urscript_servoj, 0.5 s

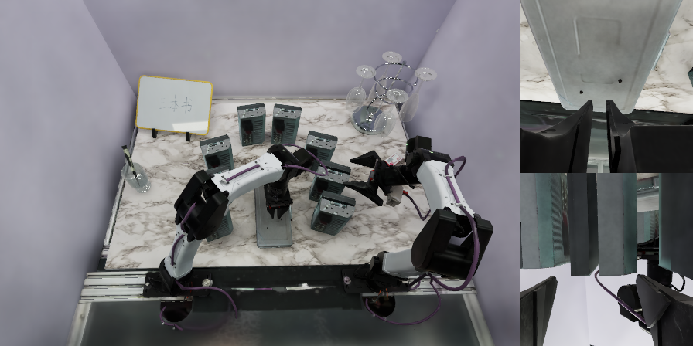R joints -17 81 59 -61 -44 99, 286 -237 177, 28 65 -71, -92 39 0, 86. L joints -53 118 99 -74 1 -59, 196 -1 84, -5 5 -100, 10 -99 -5, 17. Camera -146 61 940, 50 -1 -87, -2 -100 1
servoj([-0.2953, 1.4177, 1.0347, -1.0695, -0.7735, 1.7296]) # right
rq_move(14) # right
servoj([-0.9181, 2.0621, 1.7209, -1.2948, 0.0211, -1.0258]) # left
rq_move(208) # left

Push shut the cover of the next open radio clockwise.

servoj([-0.2774, 1.4360, 1.0377, -1.0745, -0.8941, 1.7081]) # right
servoj([-0.9196, 2.0832, 1.7323, -1.2053, 0.0157, -1.0288]) # left
rq_move(207) # left
